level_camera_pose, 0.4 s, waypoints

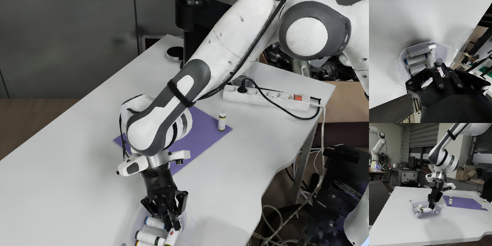R -31 904 639, 28 81 -52, 86 -46 -23, 22. Camera 962, 0 65 76, 100 0 0
R492726410528581448586454477022

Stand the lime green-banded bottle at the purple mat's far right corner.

R494715410529580447585453476000
